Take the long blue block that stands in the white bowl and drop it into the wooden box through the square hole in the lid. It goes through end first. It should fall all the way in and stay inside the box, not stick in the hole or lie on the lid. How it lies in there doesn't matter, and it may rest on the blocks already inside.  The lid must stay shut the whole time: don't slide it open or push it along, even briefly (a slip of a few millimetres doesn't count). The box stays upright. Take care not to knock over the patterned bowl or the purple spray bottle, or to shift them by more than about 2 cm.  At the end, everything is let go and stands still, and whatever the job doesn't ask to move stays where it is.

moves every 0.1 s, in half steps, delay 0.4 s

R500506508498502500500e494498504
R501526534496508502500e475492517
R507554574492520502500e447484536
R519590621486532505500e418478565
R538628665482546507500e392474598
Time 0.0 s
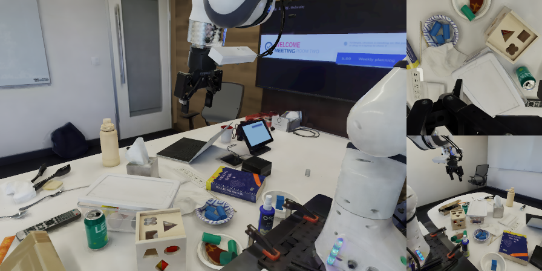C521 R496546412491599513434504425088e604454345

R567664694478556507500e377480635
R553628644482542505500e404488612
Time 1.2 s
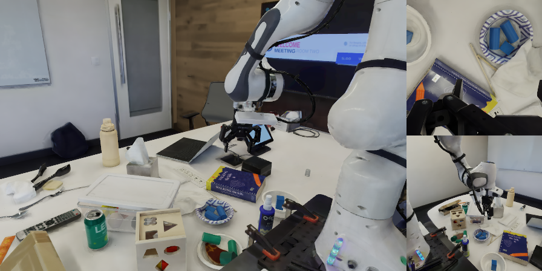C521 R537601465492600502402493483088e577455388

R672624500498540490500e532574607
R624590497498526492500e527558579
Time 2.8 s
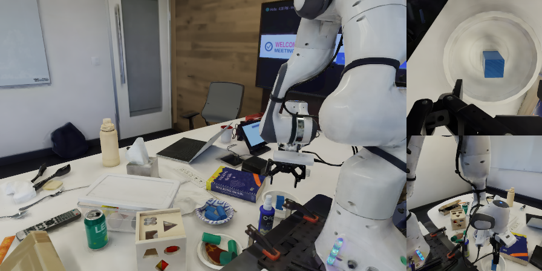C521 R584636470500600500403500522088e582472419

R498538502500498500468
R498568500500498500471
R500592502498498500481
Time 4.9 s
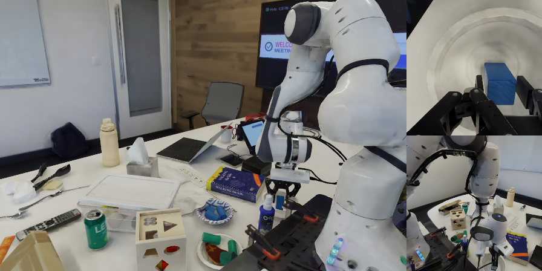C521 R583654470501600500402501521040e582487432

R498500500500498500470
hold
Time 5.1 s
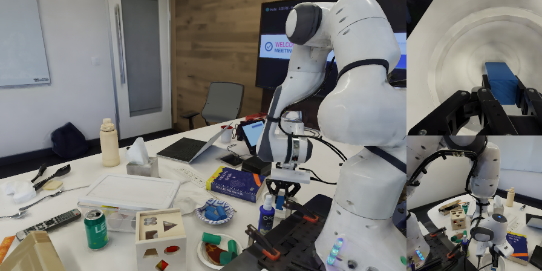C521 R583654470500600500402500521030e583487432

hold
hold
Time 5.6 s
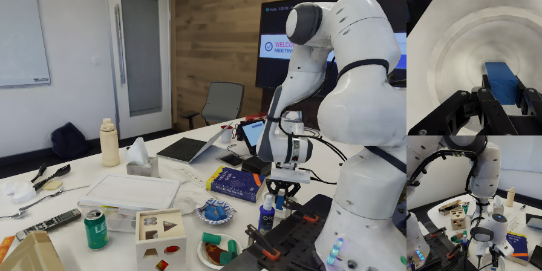C521 R583654470500600500402500520030e583487432

R490410494
R482368489
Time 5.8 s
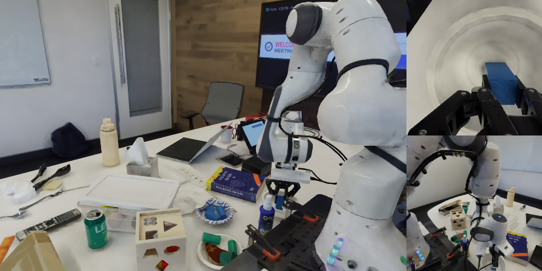C521 R583654470500600500402500519030e583487432

R465340473
R469366469
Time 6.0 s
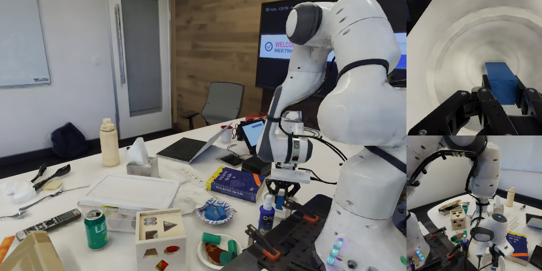C521 R583654470500600500402500519030e583487432

R456364458
R442372448496506498490
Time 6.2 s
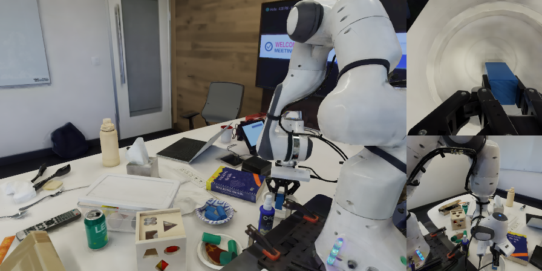C521 R583650471500600501402499519030e583484430

R428368443496506498490
R408370435
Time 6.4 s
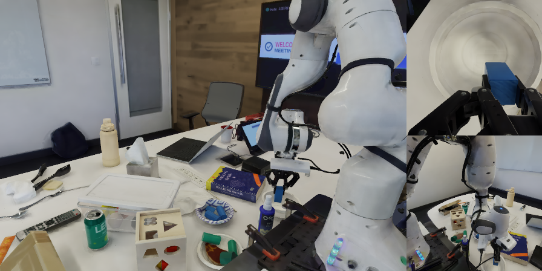C521 R581641472500600501402499518030e581477424

R395372430
R424406441
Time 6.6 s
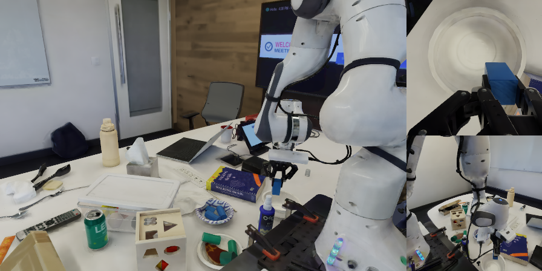C521 R577631471500600501402500518030e578469415

R460438453498506502490
R493466466498506502490
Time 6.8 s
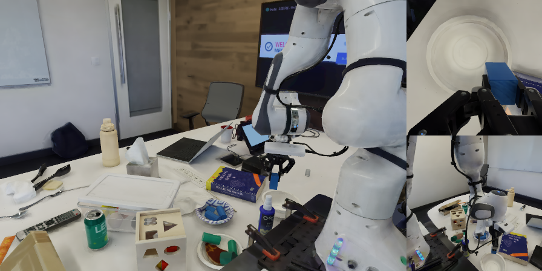C521 R572625469501600501402501518030e576465409

R509482474496506500490
R507488478
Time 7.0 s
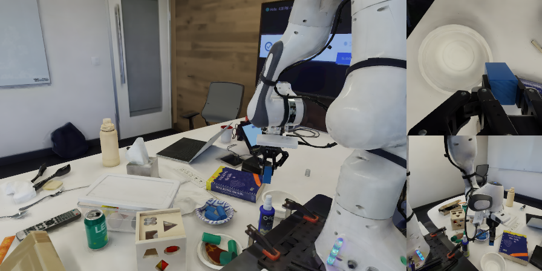C521 R564617466501600501402501518030e575460401

R501488482
R497488484
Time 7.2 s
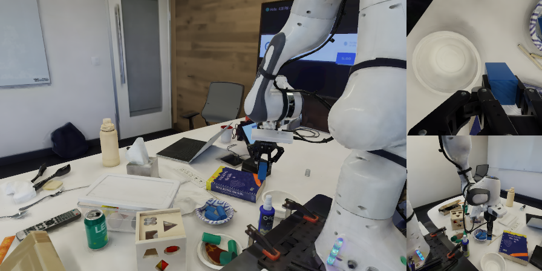C521 R560613464500600501402500518030e576458396

R496488488
R496492492
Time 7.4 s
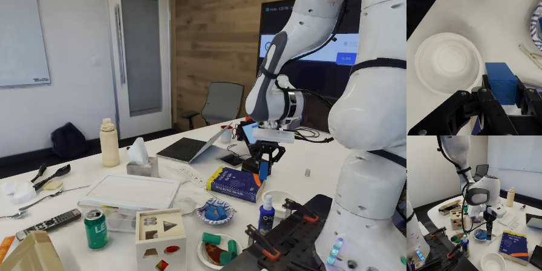C521 R561613463500600501402500519030e577457395

R498496496
hold
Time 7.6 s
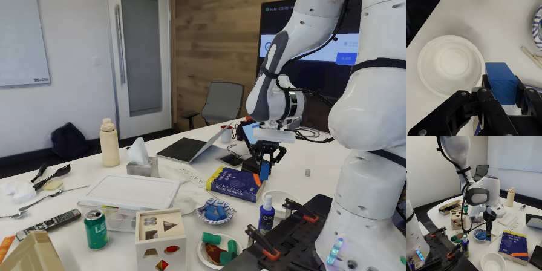C521 R561613462501600500402501520030e577457394

hold
R502504504
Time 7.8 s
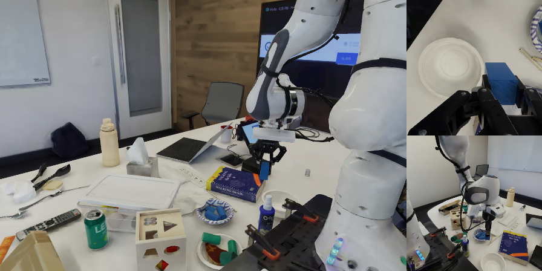C521 R561612461500600500402500520030e577456393

R502504504
R500504504
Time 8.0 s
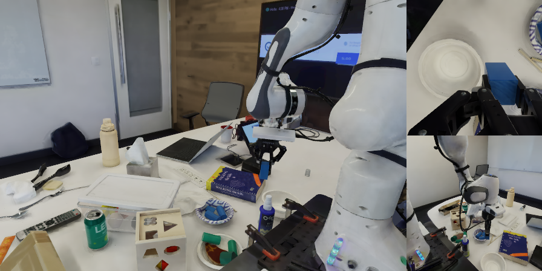C521 R561611461500600500402500520030e578456392

R500504504
R500504504
R500504504
R500504504
R500504504
R500504504
R500502504
R500502504
R500502504
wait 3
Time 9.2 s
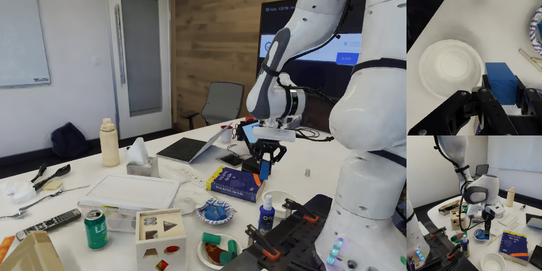C521 R561611461500600499402500520030e578456392

hold
hold
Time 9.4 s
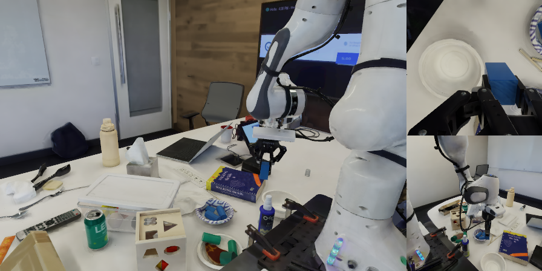C521 R561611461500600499402500520030e577456393

R482500499502496500490e496500498
R436500494502492500490e480504501
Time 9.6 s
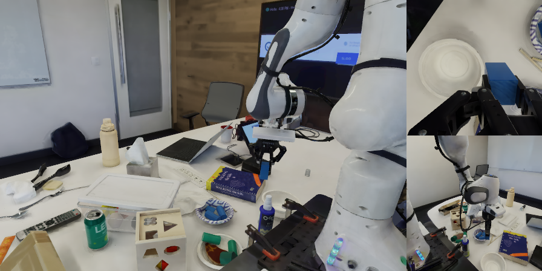C521 R561612461500600499402501520030e577456393

R363502483500484500490e456508502
R282506460500478498490e426516501
R217512418498472498490e400522494
R281514428498480498490e420520497
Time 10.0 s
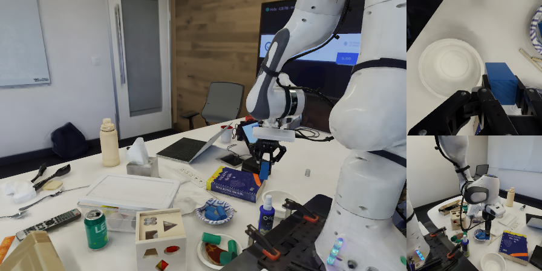C521 R559611461501600500402501519030e577456393

R268518391498478496490e409524487
R262520349498474496490e403528474
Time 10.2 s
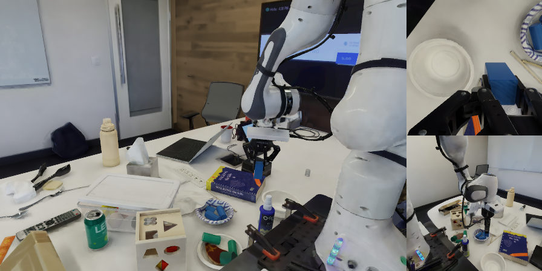C521 R551611461500600500401500515030e574456392

R321514379498482496490e427522477
R306514331498478496490e418524461
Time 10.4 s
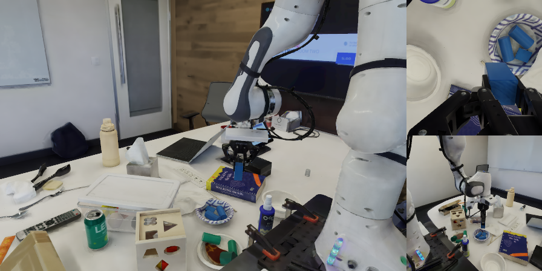C521 R530611455500600501400500507030e568458392

R314516301498478496490e420526451
R366512347498484496490e440520460
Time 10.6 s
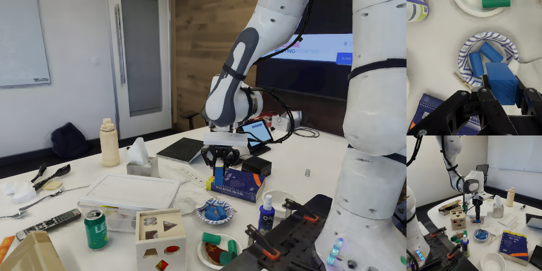C521 R508613444500600500400500498030e560459390

R376512328498484496490e440522454
R402512344498486496490e450520456
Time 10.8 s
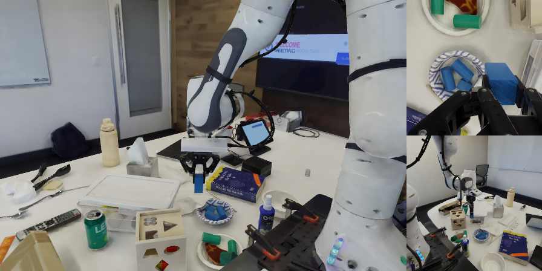C521 R493613431500600500400500492030e554461387

R427508373498490498490e463516463
R455506418e475512477
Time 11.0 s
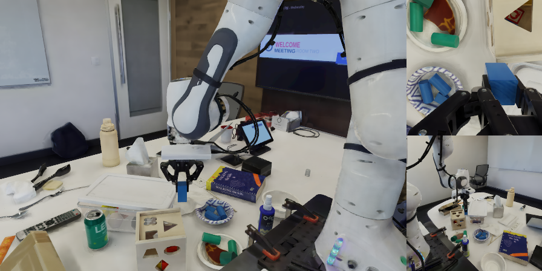C521 R479614416501600500401500485030e549463383

R483504463
R498502494
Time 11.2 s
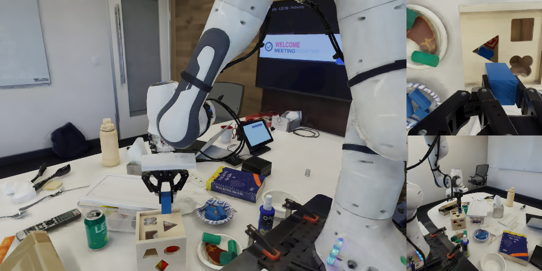C521 R473615407501600499402501482030e546464380

hold
R502498502
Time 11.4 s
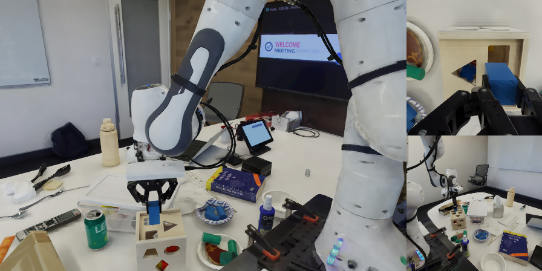C521 R466615395501600499403500477030e543465377

R502498502
hold
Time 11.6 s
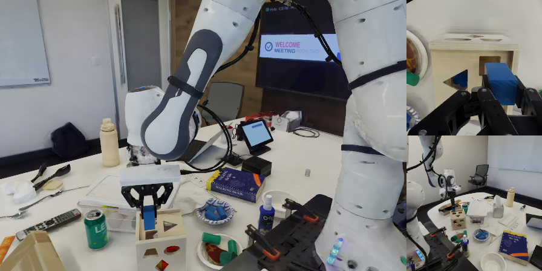C521 R465616394501600499403500477030e542465377

hold
hold
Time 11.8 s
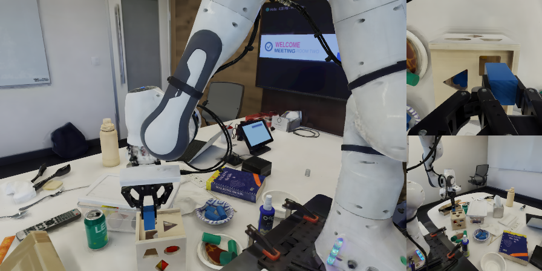C521 R465616394501600499403500477030e542465377

hold
hold
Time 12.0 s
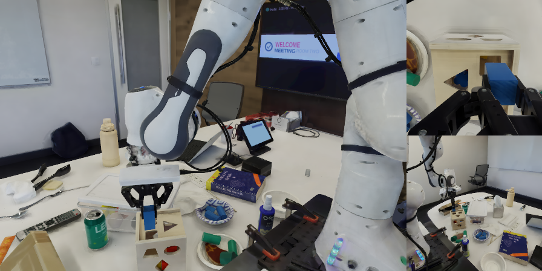C521 R466616394501600498402501478030e542465377

R498514502
R494524504
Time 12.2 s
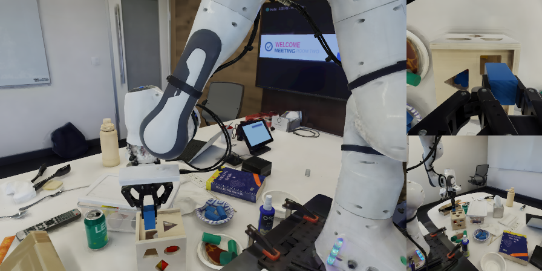C521 R466616394502600498402501478030e542465377

R490532504
R490534504502498502490
R490532504
R490528502
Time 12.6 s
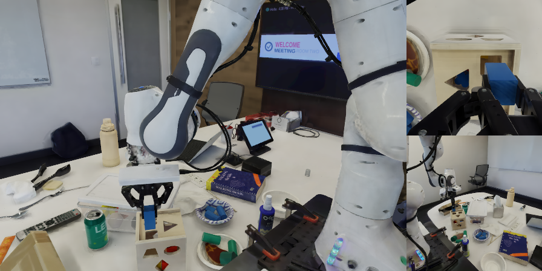C521 R466616394502600498402502479030e542466377

R490522502
R490518502
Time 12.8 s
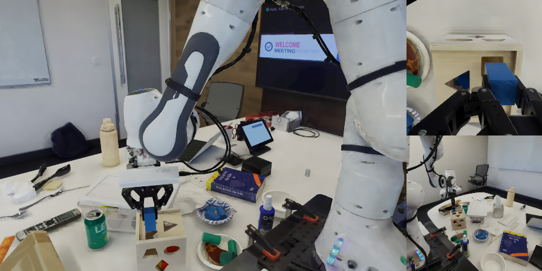C521 R466618394503600498402502479030e540467377

R496512500
R504508498
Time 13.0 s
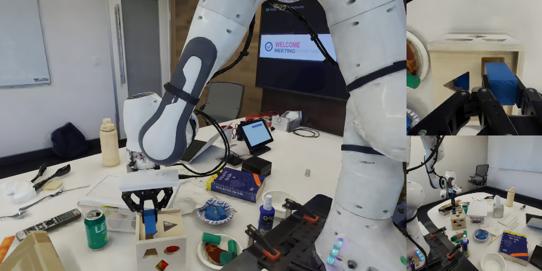C521 R466621394503600498402503478030e538468378

R506504498
R504502498
